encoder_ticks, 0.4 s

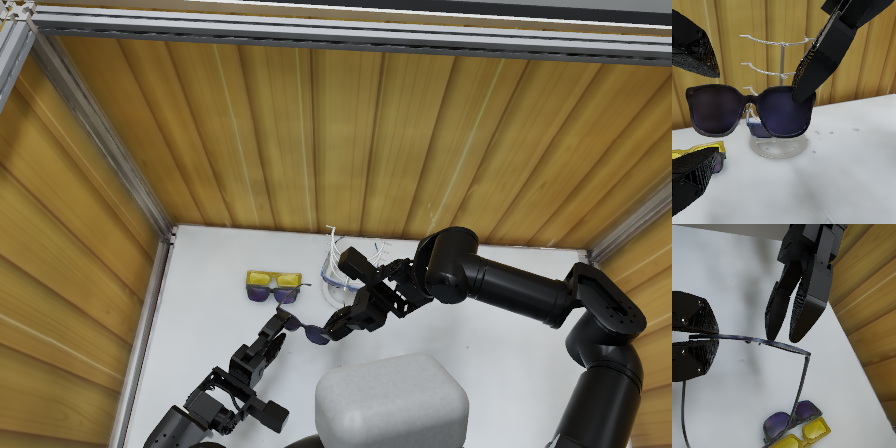R joints -76 -36 85 -107 -89 54 11, 324 70 184, -18 64 -74, 89 -21 -41, 4. L joints 44 27 9 -134 -64 -17 -20, 342 159 169, 76 -50 -41, -37 18 -91, 69. Camera 41 60 1270, 45 -1 -89, 2 -100 1
1184,1637,3018,826,1040,2660,2176,4,2550,2359,2145,519,1315,1856,1821,69

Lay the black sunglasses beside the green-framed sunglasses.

1184,1637,3018,826,1040,2660,2176,0,2532,2357,2132,531,1308,1858,1823,44
